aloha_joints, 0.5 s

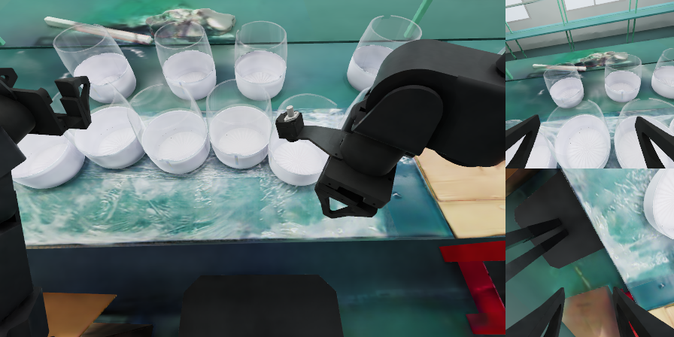R joints -76 35 88 -140 -85 -44 89, 341 -93 229, -14 7 -99, 86 -49 -16, 49. L joints 0 -24 17 131 22 -1 -56, 508 334 297, 97 5 -22, 2 -99 -16, 99. Torso joints 77. Base. Camera 219 23 523, 50 0 -87, -1 -100 -1
[-0.002, -0.427, 0.289, 2.280, 0.377, -0.024, -0.985, 0.99, -1.320, 0.609, 1.532, -2.440, -1.490, -0.767, 1.545, 0.49, 0.077, 0.000, 0.000, 0.000]

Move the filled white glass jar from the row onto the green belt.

[-0.002, -0.427, 0.289, 2.280, 0.377, -0.024, -0.985, 1.00, -1.320, 0.609, 1.532, -2.440, -1.490, -0.767, 1.546, 0.50, 0.077, 0.024, 0.005, 0.000]
